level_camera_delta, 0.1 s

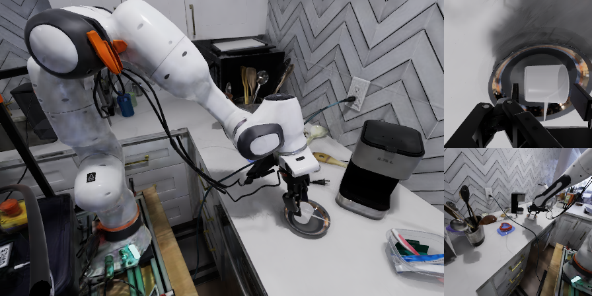R 228 518 438, 28 95 -14, 57 -5 82, 60. Camera 572, -1 57 82, 100 2 0

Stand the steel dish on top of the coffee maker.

R481485473525495494499
